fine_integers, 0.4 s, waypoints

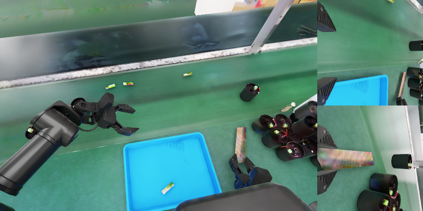R 222 -322 30, 71 -41 -57, -50 -87 0, 44. L 467 114 107, 4 -75 -66, -100 -5 0, 87. Camera 142 73 784, 49 -10 -87, -19 -98 0
22198,-32186,3040,25031,-6648,13118,4363,46663,11403,10736,17715,-16806,7967,8724

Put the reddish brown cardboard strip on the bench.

22238,-32072,1754,25068,-6675,13114,0,46687,11400,10763,17713,-16810,7976,8835
